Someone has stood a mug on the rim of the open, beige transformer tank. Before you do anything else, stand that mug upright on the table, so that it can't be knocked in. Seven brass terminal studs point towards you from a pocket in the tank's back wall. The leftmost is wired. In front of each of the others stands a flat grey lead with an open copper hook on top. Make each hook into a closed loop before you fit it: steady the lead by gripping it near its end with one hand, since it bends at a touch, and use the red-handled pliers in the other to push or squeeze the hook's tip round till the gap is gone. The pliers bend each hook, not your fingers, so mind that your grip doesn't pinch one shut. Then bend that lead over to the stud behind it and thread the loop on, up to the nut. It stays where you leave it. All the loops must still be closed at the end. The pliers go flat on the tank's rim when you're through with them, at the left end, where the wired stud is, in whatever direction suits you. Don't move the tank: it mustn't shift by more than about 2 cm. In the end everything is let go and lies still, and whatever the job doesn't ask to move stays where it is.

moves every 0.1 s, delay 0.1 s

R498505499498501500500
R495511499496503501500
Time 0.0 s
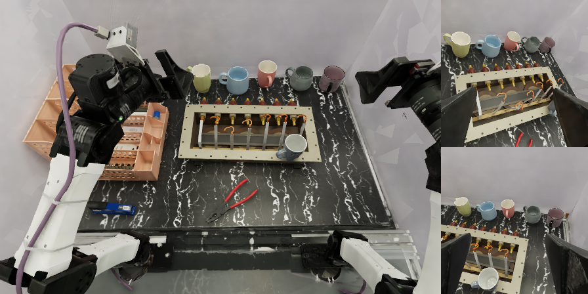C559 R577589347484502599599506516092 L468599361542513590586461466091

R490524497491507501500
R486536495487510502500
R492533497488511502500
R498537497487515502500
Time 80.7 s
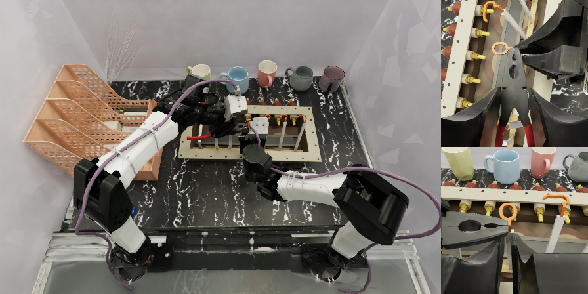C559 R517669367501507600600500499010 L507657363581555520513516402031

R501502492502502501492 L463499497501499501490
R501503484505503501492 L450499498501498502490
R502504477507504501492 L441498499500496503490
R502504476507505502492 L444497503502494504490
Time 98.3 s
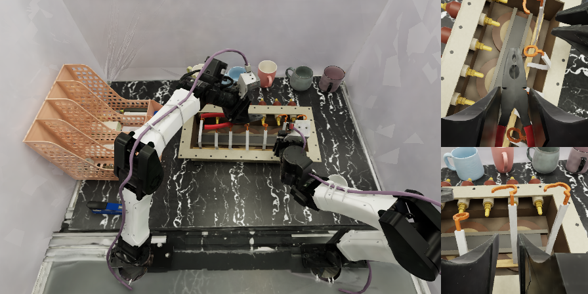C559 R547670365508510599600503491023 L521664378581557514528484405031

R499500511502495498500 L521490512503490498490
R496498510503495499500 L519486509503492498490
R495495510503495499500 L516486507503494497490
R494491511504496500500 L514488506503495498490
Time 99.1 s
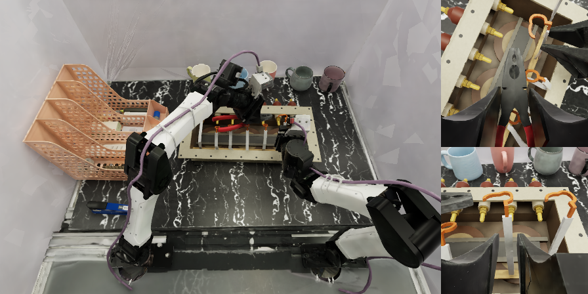C559 R547673370507511599600501493023 L528664378579558519534483408031

R495489508504497500500 L508488503504499497490
R496490505504497500500 L506488503504498497490
R496491503504497500500 L505488504504498497490
R495491503504497500500 L504489504503498497490
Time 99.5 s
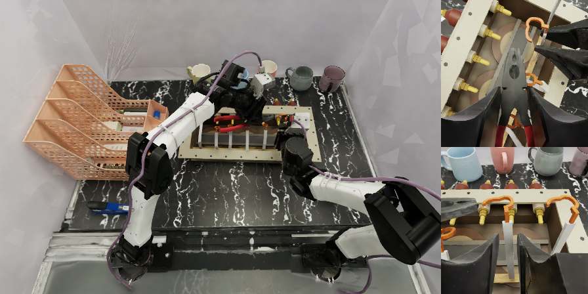C559 R547673371507511599600501493023 L529663378580557519534484407031

R495491502504497500500 L504489504503498498490
R496490502504497500500 L504490504503498498490
R496491502504497500500 L503490503503499498490
R497493501503498500500 L503490503503499498490
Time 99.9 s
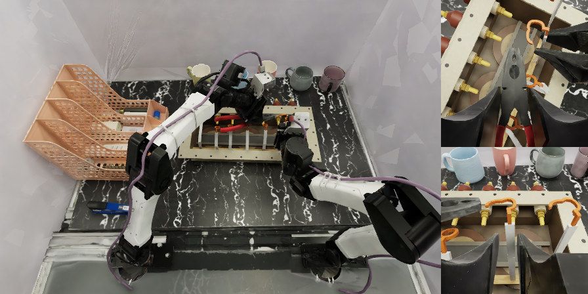C559 R546671372505509600600501495023 L530663378580556520535484408031

R499495501 L501491502
L500493502
L500493501
L500494500
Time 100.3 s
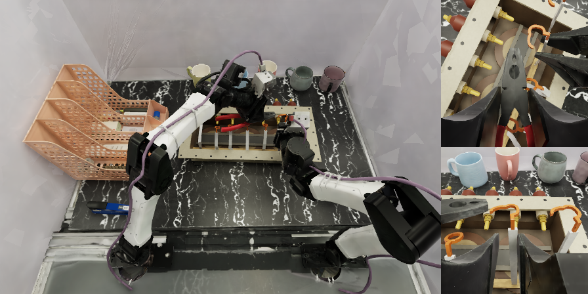C559 R546670372504507600600501496023 L530662379580556521535485408031

L500494499
L499495499
L499496499
L499496499
L499496499
L499496499
L499496499
L499496499
L499497499
L499497499
L500496499
L500497499
L499497499
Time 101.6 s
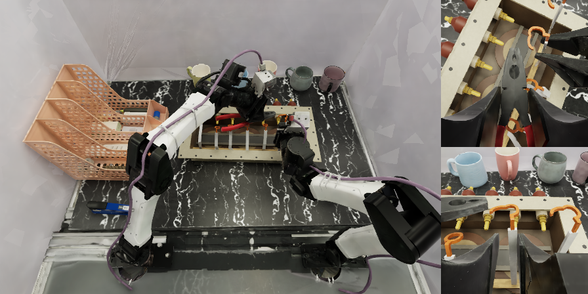C559 R546670372504507600600501496023 L530661379581555522535485408031

L500498499
hold
hold
L500502500
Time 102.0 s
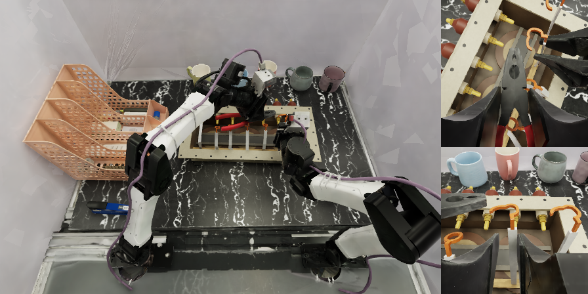C559 R546670372504508600600501496023 L530660379581555522535486407031

L500502500
L501502498499501500490
L501501496498502499490
L502501495498503499490
L503501493497504498490
R500500500500500500478 L502501493497504498490
R500500500500500500478 L502501493497504498490
R500500500500500500485 L502501495498503499490
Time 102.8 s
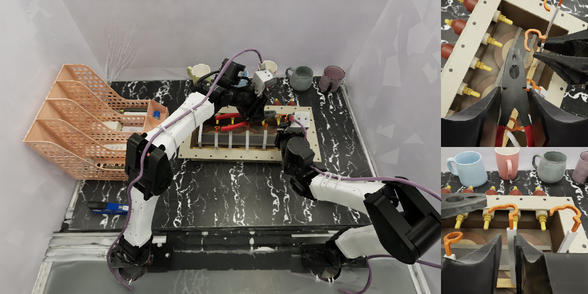C559 R547670372504508600600501496010 L530660378581554521534485407031

R499500500500500500491 L501501495498503499490
R499500500500500500491 L501501496498503499490
R499500500500500501491 L501502496498503499490
L501502496498502499490
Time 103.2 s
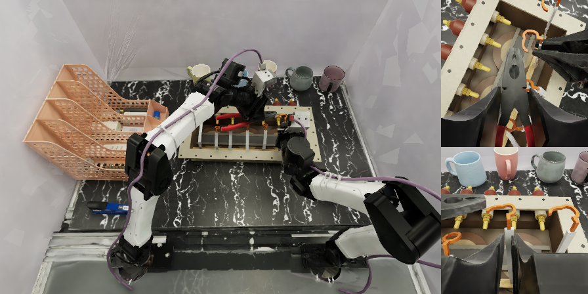C559 R547670372504508600600501496010 L530660378582554520533484407031

L501502497
L500502499
L500503499
L499502500
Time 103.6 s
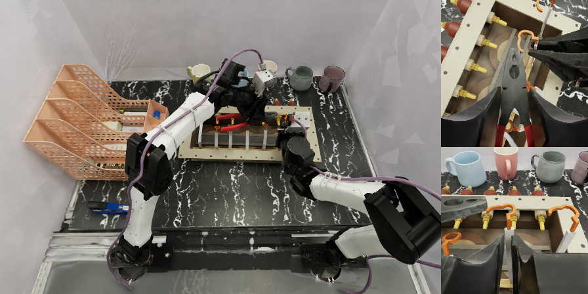C559 R547670372504508600600501496010 L531660377583553518531483407031

L500503500
L499503500
L500503500
L500503500
L500503500
L499503500
L499502500
L499503500
L500503500
L500503500
L500502500
L499502500
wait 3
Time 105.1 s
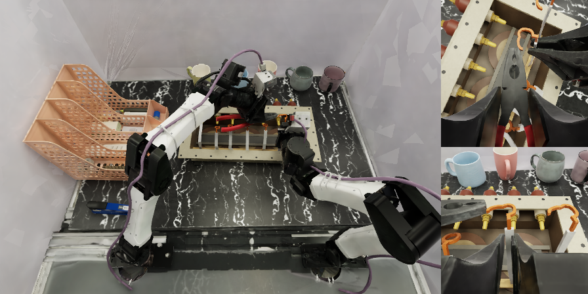C559 R547670372505508600600502495010 L531661377583554517531482407031

hold
L500498501
L500498501
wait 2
L501499501
L502499500
L504499499501500501490
L504499499
L505498498501501500490
L506498497
L507497497
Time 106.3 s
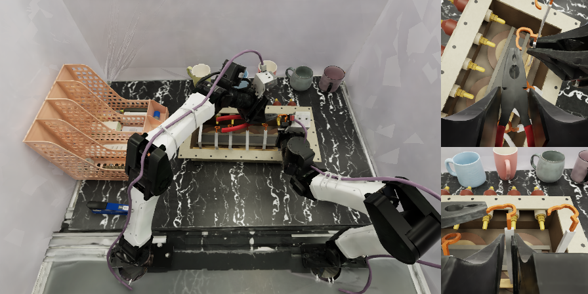C559 R547670372505508600600502495010 L531661376582554517531482407031

L508497495501502499490
L510496495
L512496495503502499490
L514495495504502499490
L515495495504502499490
L516495495505502499490
L515494496505501499490
L514494498505501499490
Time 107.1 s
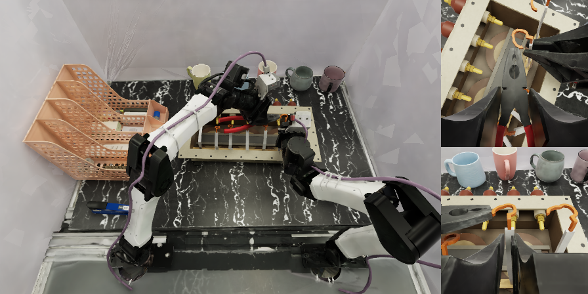C559 R547670372505508600600502495010 L534661375582554517530484406031

L512494500505501499490
L509494501504500499490
L507494502504500498490
L507494503504500498490
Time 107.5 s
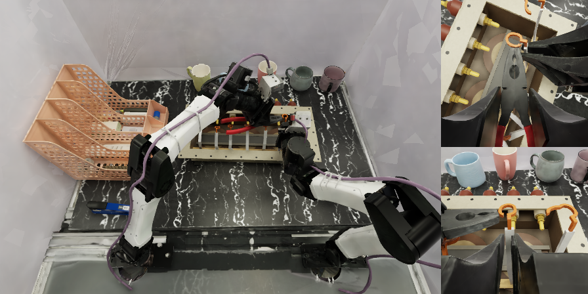C559 R547670372505508600600502495010 L535661374582555517530485406031

L506494503504500498490
L506494503504500498490
L505494503503500498490
L504495503
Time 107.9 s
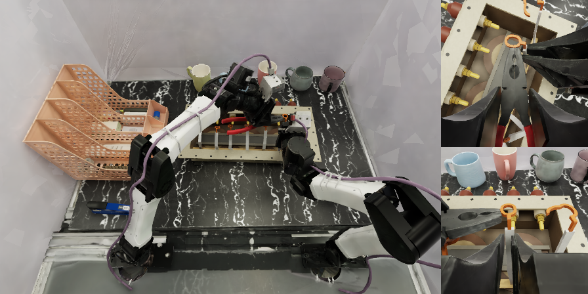C559 R547670372505508600600502495010 L535661374582554518530486406031

L504495503
L503495503
L503495503
L495495504
L487494504
R499500496 L472494504
R499501493502500499492 L458493504
R499501491 L454493501
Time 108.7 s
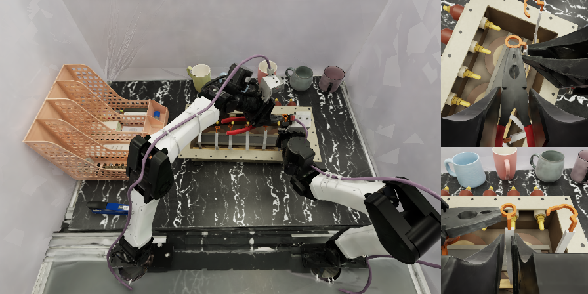C559 R547670372504508600600501496010 L532659375584551521530489405031

R500502480505501500492 L453497500
R502503469507503501492 L460504496496502502490
R503505459509504502492 L473512490493503503490
R505506455508505502492 L482517487492504504490
